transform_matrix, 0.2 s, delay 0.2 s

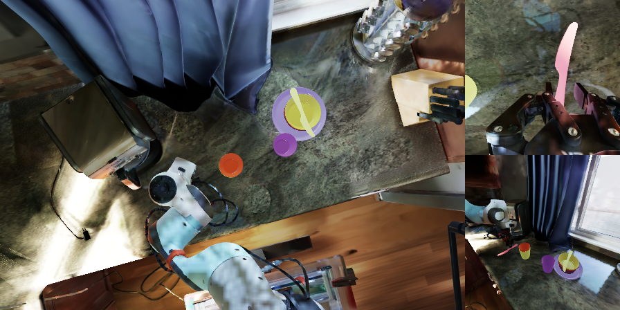R 479 184 40, -1 -2 -100, -11 99 -2, 39. Camera 461 27 1300, 7 -2 -100, -24 -97 0
matrix: -0.994 -0.111 -0.009 0.479 -0.111 0.994 -0.021 0.184 0.012 -0.019 -1.000 0.040; gripper: 0.039

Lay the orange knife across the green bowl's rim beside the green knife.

matrix: -0.994 -0.111 0.004 0.481 -0.111 0.994 0.009 0.188 -0.005 0.008 -1.000 0.009; gripper: 0.038
